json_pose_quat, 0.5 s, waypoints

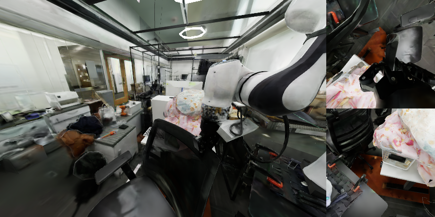R 368 275 376, 0 0 -100, 32 95 0, 39. Camera 271 609 684, 69 -64 -35, -68 -74 1
{"arm": {"position": [0.368, 0.275, 0.376], "rotation": [0.000, -0.162, -0.987, -0.002], "gripper": 0.039}}

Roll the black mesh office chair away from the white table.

{"arm": {"position": [0.428, 0.364, 0.375], "rotation": [-0.001, -0.150, -0.989, 0.000], "gripper": 0.000}}
